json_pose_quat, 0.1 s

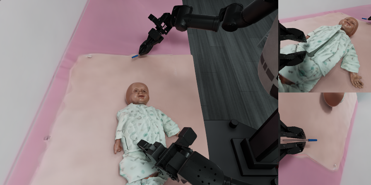R 547 -452 52, 66 41 -63, 52 -85 0, 8. L 536 181 86, 43 -53 -74, -60 44 -67, 29. Camera 536 522 855, 2 -64 -77, -100 -1 -1
{"right": {"position": [0.547, -0.452, 0.052], "rotation": [0.119, -0.870, -0.245, -0.411], "gripper": 0.008}, "left": {"position": [0.536, 0.181, 0.086], "rotation": [0.089, -0.392, 0.845, -0.352], "gripper": 0.029}}

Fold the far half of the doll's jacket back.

{"right": {"gripper": 0.000}, "left": {"position": [0.536, 0.182, 0.094], "rotation": [0.092, -0.401, 0.811, -0.416]}}
